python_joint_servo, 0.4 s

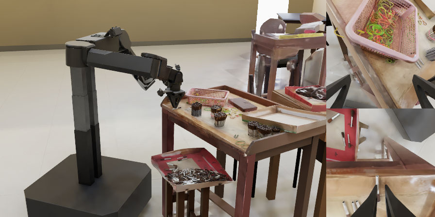R joints -85 2 108 -89 81 36 -67, 398 79 17, 0 0 -100, -78 62 0, 12. L joints 17 -36 -43 136 22 80 -67, 368 224 65, 78 -3 -63, 27 -89 37, 99. Camera 998 -1725 695, -33 88 -34, 94 35 0
right.servo_j([-1.491, 0.029, 1.886, -1.555, 1.408, 0.622, -1.172])
right.gripper.move(0.012)
left.servo_j([0.294, -0.632, -0.757, 2.368, 0.381, 1.401, -1.175])
left.gripper.move(0.099)

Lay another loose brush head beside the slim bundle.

right.servo_j([-1.540, 0.079, 1.863, -1.642, 1.385, 0.668, -1.195])
right.gripper.move(0.010)
